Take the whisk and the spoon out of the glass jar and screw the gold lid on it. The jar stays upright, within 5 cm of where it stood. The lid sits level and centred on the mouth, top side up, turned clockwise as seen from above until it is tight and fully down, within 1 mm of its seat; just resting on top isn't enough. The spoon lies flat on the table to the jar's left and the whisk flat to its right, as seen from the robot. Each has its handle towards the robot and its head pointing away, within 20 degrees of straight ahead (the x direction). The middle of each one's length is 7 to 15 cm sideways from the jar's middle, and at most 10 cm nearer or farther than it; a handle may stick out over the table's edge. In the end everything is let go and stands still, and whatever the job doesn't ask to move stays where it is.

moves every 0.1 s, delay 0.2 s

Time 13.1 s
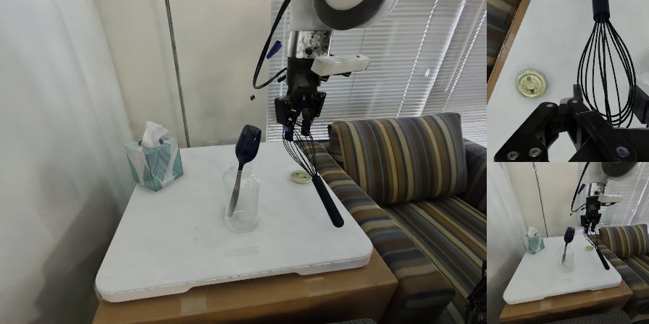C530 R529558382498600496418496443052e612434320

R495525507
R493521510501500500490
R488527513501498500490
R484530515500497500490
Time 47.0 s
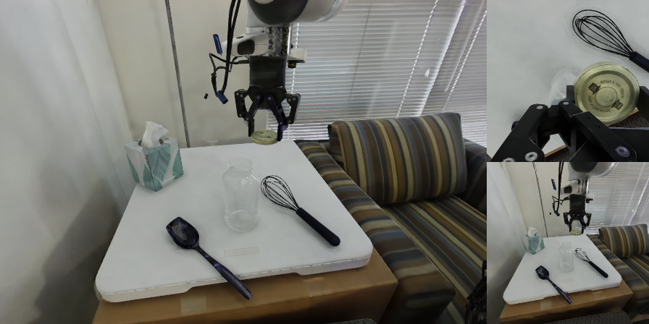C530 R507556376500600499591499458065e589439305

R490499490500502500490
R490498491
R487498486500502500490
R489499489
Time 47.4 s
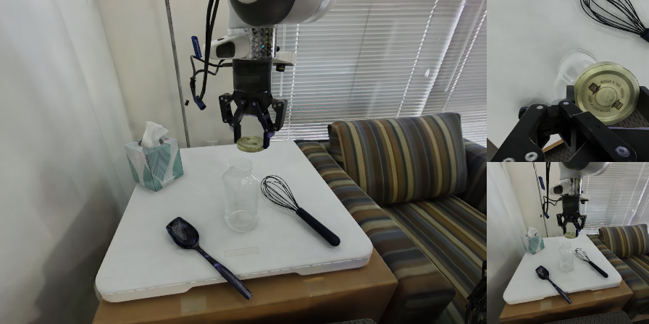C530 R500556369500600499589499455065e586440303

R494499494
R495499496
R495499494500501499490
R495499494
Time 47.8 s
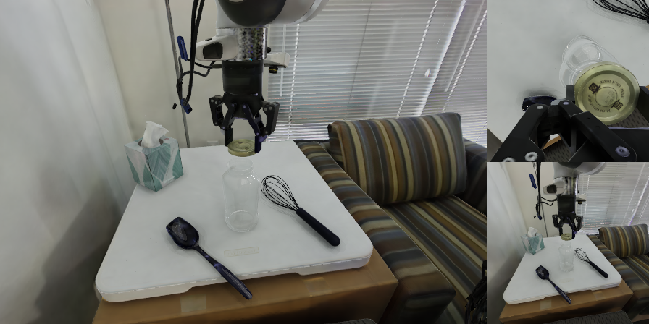C530 R496556365500600499589500454065e585441301

R495498495500501500490
R495498496
R496499497
R498499498
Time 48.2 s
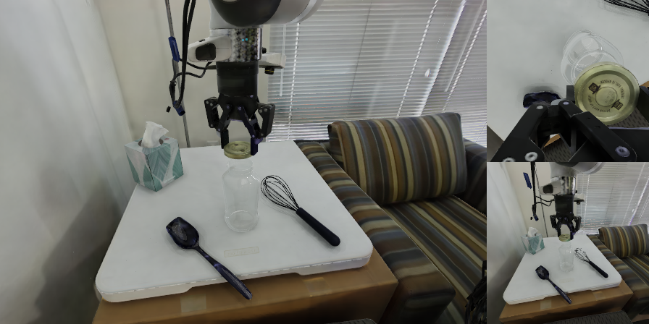C530 R494556362501600499588499453065e584441301

hold
hold
hold
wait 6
R501503501
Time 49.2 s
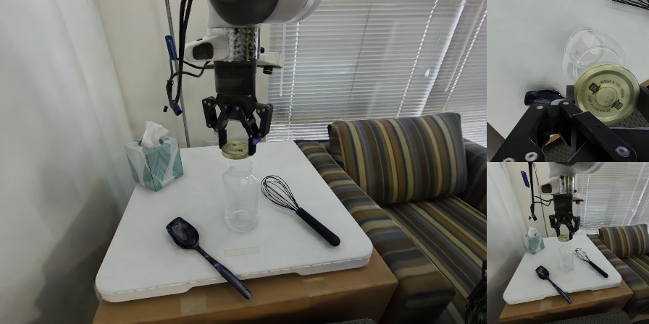C530 R493556362500600499588499452065e583441300

R501506502
R500506503
R499506503
R499506503
R499506503
R499507503
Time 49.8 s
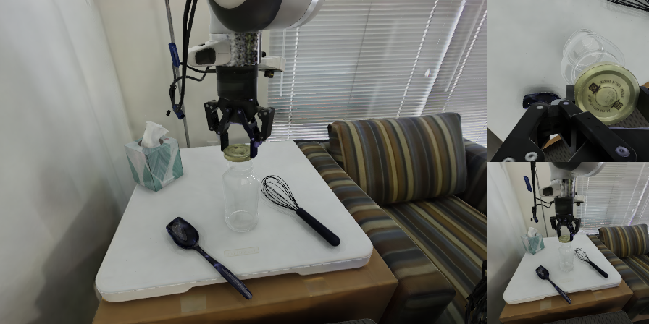C530 R494558362501600499588499452065e583442301

R499507503
R499506503
R499506503
R499506503
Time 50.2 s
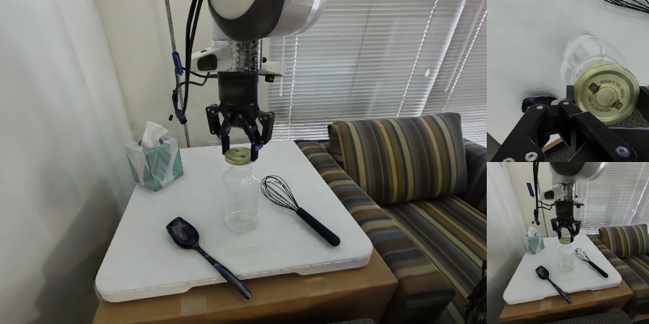C530 R494560363501600499588499452065e582443302

R498506503
R498507502
R498507501
R498507501
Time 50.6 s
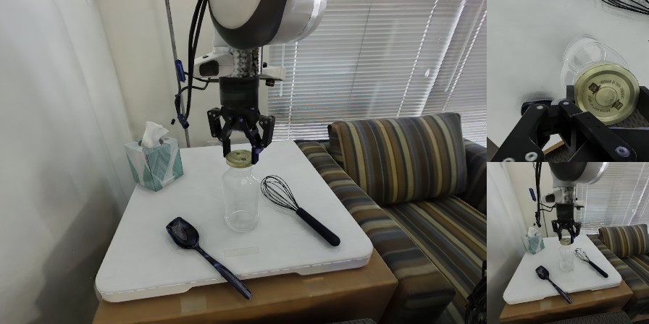C530 R494563364501600499588499452065e582444302

R498507501
R499507500
R499505501
R498505501
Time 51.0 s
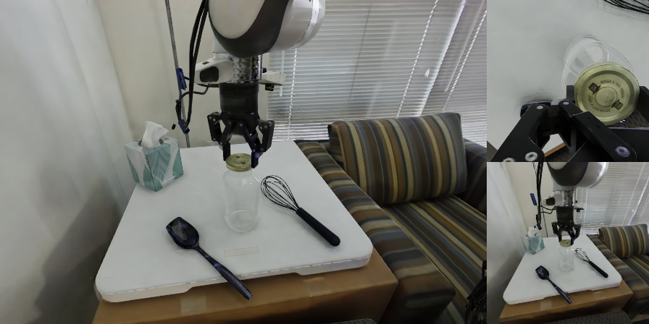C530 R494565364501600499588499452065e581445303

R498505500
R498507500
R500500500
hold
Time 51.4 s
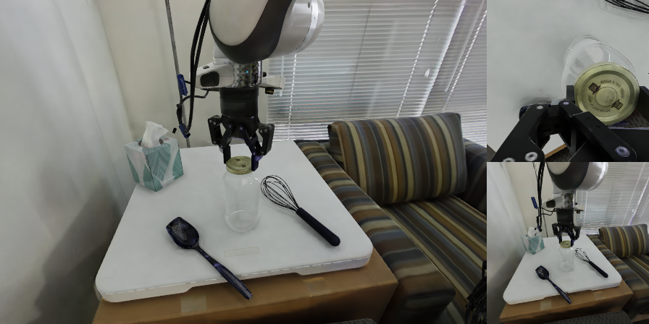C530 R494567364501600499588499452065e581446303

hold
hold
hold
R499501500500520500490
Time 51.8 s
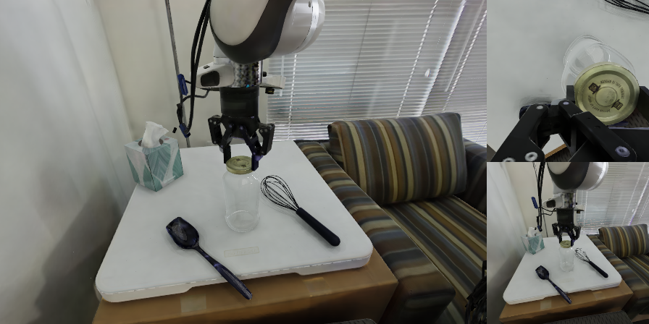C530 R494567364501600499588499452065e581446303

R499502500500540500490
R499504500501549499490
R499505500501552499490
R499507500501553499490
R500507500500554499490
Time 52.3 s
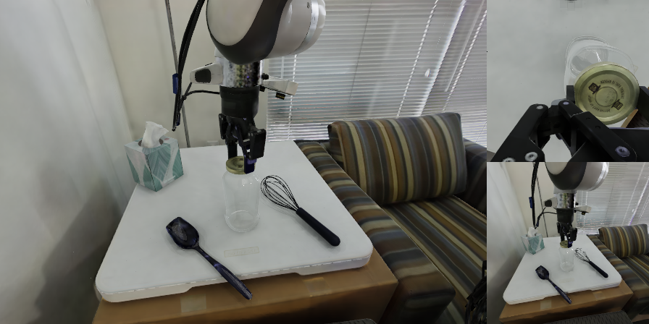C530 R494567364500600499544499410065e579446300

R500507500500549499490
R501507500500543499490
R501507499500537499490
R501507499500532499490
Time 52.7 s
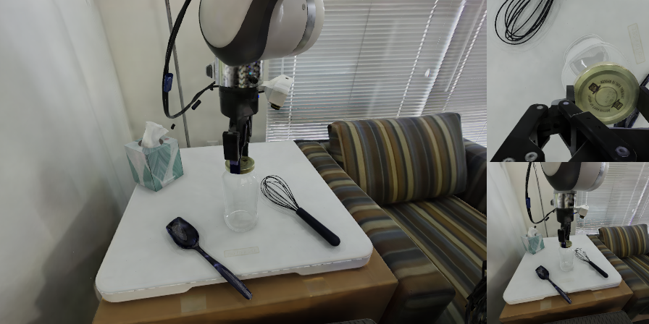C530 R494567365499600499468498405065e576447295

R502507499500527498490
R502507498500523498490
R501506498500512499490
R501506499
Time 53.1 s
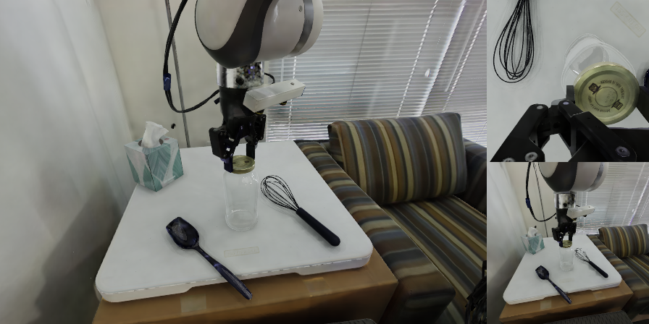C530 R494567365499600499428498430065e574448292

R501506500
R501507500
R500500500
hold
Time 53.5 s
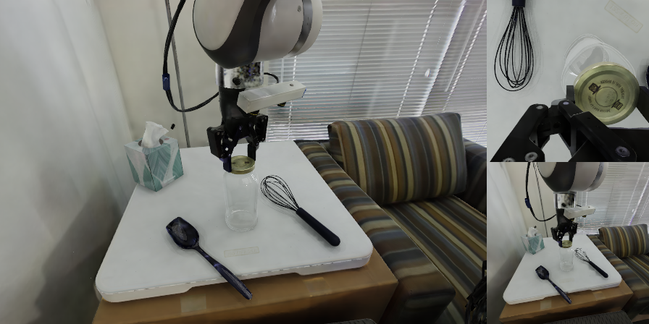C530 R494567365499600499424499435065e574448291

hold
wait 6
R500500500500500500523
R500500500500500501523
R500499500500500501523
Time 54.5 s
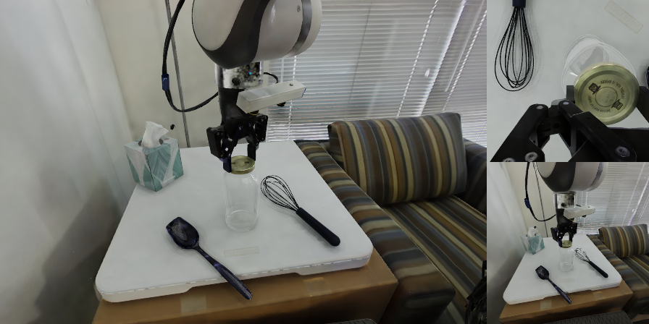C530 R494567365499600499424499435065e574448291

R500498500500500501515
R500489499499500500506
R500480499
R500465500
